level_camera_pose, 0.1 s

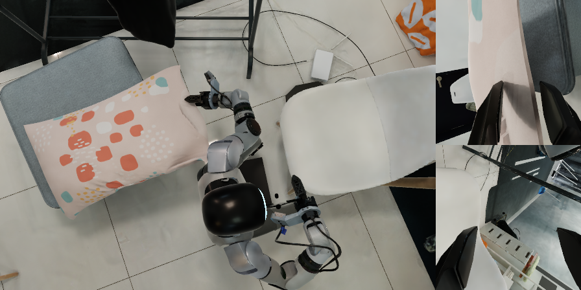R 240 1099 55, -18 54 82, -35 -81 46, 78. L -107 1304 380, -90 43 10, 43 90 -2, 35. Camera 1878, 0 99 16, 100 0 0
R560775264482554582465419546078 L473826345410543510543590498035

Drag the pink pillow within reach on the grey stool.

R560775264482555582465419546078 L468829342409541509542591499001
